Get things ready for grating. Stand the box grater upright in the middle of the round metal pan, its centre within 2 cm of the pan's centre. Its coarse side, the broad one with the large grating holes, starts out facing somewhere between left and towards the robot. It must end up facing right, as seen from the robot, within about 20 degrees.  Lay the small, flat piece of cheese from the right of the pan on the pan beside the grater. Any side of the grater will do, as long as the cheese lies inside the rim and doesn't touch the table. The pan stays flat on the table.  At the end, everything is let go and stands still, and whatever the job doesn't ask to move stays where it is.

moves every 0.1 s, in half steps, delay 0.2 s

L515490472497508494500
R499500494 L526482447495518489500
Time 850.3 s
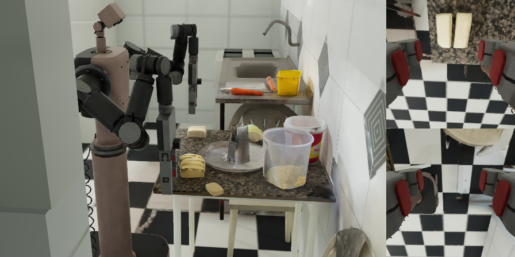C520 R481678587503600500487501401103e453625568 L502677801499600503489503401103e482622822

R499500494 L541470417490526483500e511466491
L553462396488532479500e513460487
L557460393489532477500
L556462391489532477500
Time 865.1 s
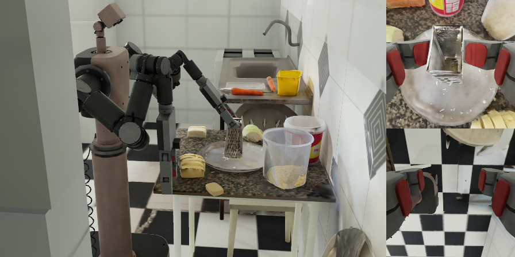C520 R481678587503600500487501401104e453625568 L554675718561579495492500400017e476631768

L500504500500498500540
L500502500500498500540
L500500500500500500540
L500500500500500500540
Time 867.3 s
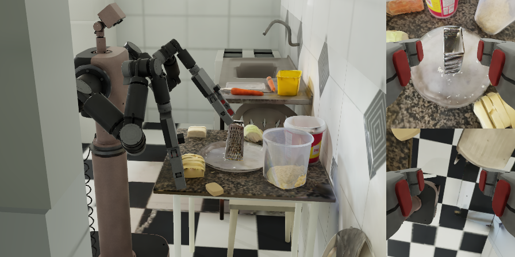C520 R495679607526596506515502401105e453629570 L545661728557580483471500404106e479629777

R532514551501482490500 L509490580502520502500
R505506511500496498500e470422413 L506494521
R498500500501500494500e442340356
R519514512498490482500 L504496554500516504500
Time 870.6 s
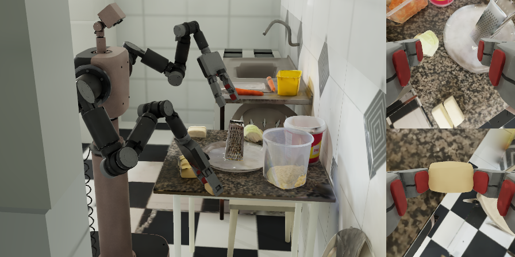C520 R522709637542588521544501410056e446649575 L547657767541585466437500423106e484625811

R502464500
R502460500
R502476502e505498510
R502492502e499508508
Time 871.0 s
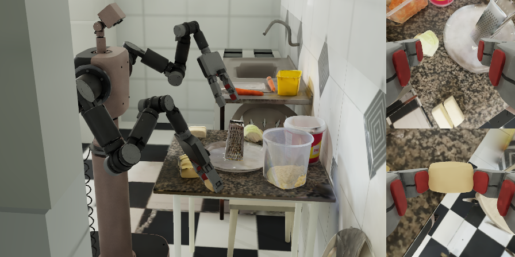C520 R522703637541589521544500410056e448647576 L547657767541585466437500423106e484625811

hold
hold
hold
R502480520500498498490
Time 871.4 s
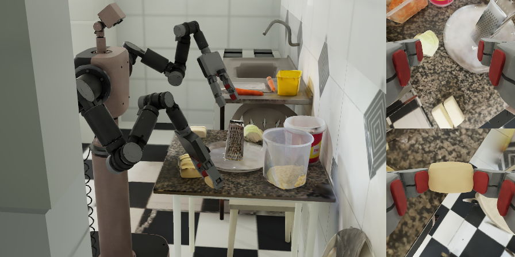C520 R522701638542589521544500410056e451645580 L547657767541585466437500423106e484625811

R504458540
R511450579502496498490
R514452609502496498490e540480592
R514470625502494498490e532488609
R513488633502494498490
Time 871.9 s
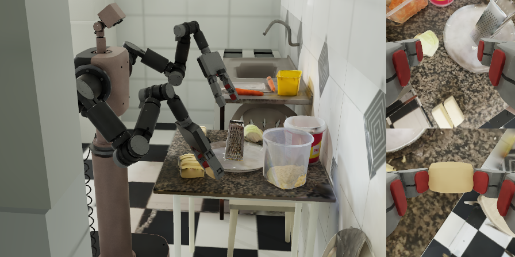C520 R524693652542588522546500411056e455641589 L547657767541585466437500423106e484625811

R512496631500494500490
R514496631500494500490
R514496631502494500490e500474607
R512500629500494500490e492468608
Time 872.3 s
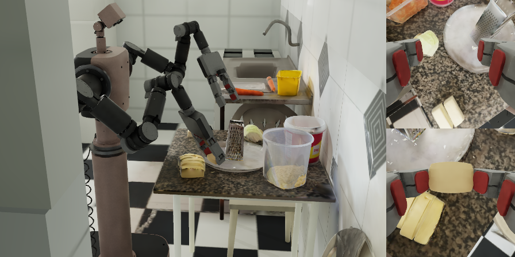C520 R527692680541588524550501413056e460636611 L547657767541585466437500423106e484625811

R509528614
R508552592500496500490
R503556550
R501548524
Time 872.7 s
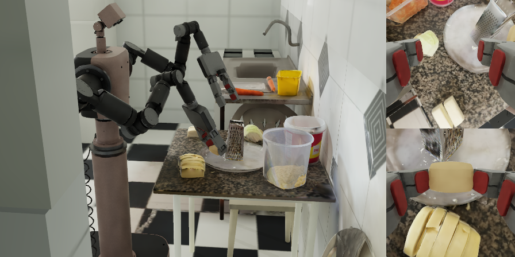C520 R530699704541588526553501415056e458632628 L547657767541585466437500423106e484625811

R501540506
R498534500e485528508
R500518500e487522507
R496506502
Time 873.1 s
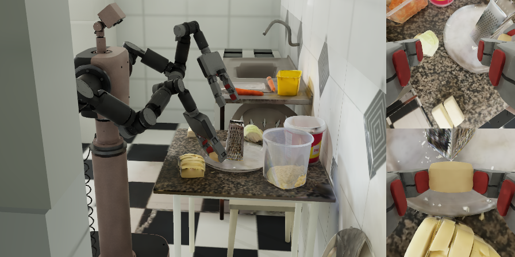C520 R530706706541587526553500415056e456634631 L547657767541585466437500423106e484625811

hold
hold
hold
hold
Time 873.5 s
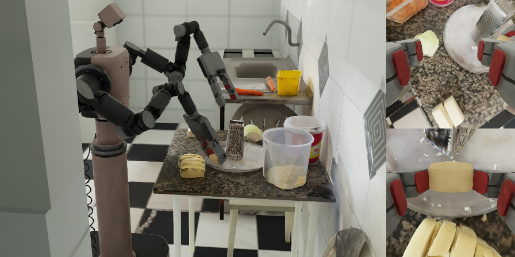C520 R530707706540588526553501415056e455636632 L547657767541585466437500423106e484625811

R500500500500500498540
R500498500500500500540
R498498500500500500540
R502494500500500500511
R500494500500500500509
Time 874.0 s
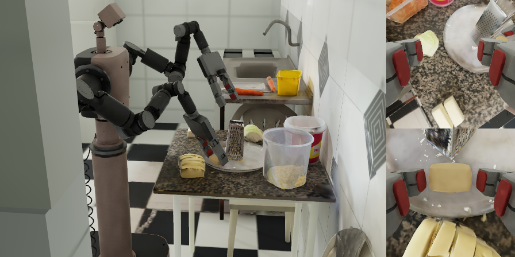C520 R530706706541588526553501415088e455636632 L547657767541585466437500423106e484625811

R502496498e494506505
R491472495
R481450494
R476432481502500500508
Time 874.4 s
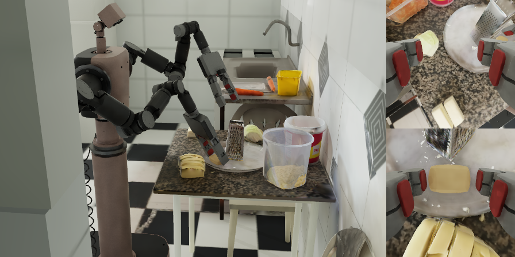C520 R529704705541588525553500415096e455635632 L547657767541585466437500423106e484625811

R470420469502502500508
R470420445500508498500
R468426425500512498500
R469434417502514500500e518492460
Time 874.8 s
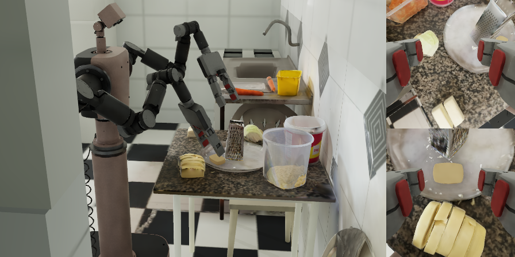C520 R523688698541588525551500414104e457634629 L547657767541585466437500423106e484625811

R468436415502514500500e521484457
R478448428500510498500
R482460448500508498500
R491480473
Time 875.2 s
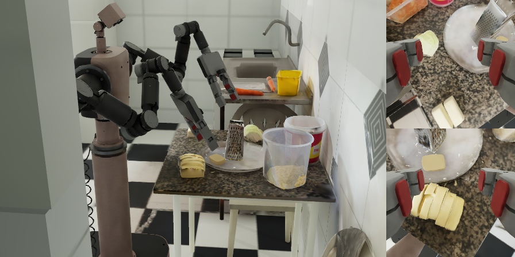C520 R516675679544587521542500409104e459633624 L547657767541585466437500423106e484625811

R500494496e505494491
Re505496491
hold
hold
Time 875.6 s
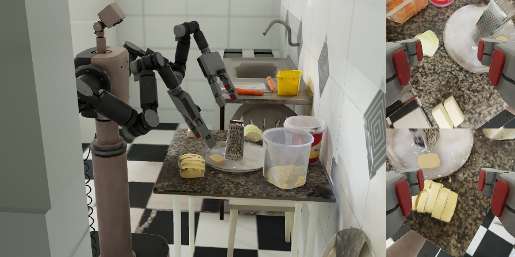C520 R515673677544587520540500409104e460632622 L547657767541585466437500423106e484625811

hold
hold
hold
hold
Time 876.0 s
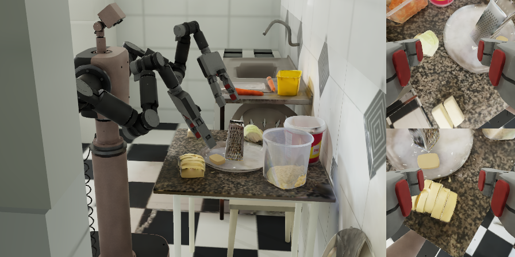C520 R515673677544587520540500409104e460632622 L547657767541585466437500423106e484625811

hold
hold
hold
hold
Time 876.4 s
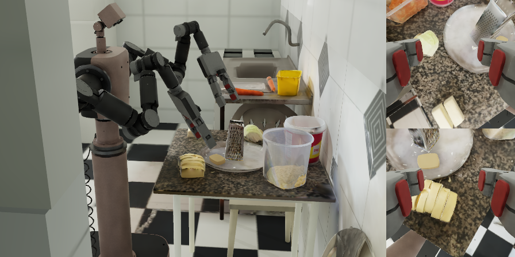C520 R515673677544587520540500408104e460632622 L547657767541585466437500423106e484625811

hold
hold
hold
hold
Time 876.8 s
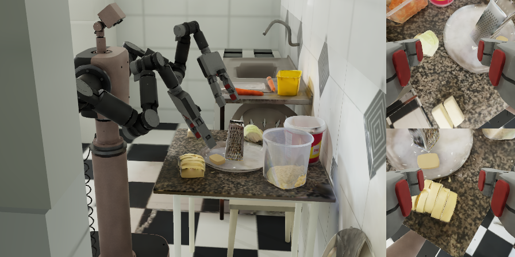C520 R515673677544587520540500408104e460632622 L547657767541585466437500423106e484625811

done
